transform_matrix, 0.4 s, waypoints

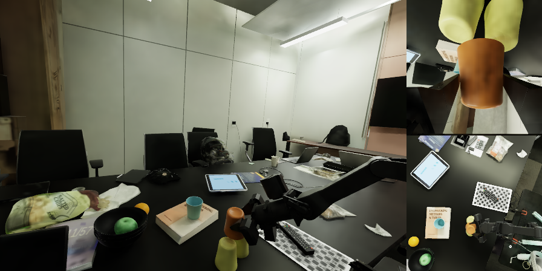R 394 171 153, 72 41 -56, -57 80 -15, 63. Camera -30 534 518, 89 -44 -13, -44 -90 6
matrix: -0.389 -0.575 0.720 0.394 -0.429 0.804 0.411 0.171 -0.815 -0.149 -0.560 0.153; gripper: 0.063

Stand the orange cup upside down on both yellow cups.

matrix: -0.479 -0.493 0.726 0.400 -0.272 0.870 0.410 0.167 -0.834 -0.001 -0.551 0.141; gripper: 0.044
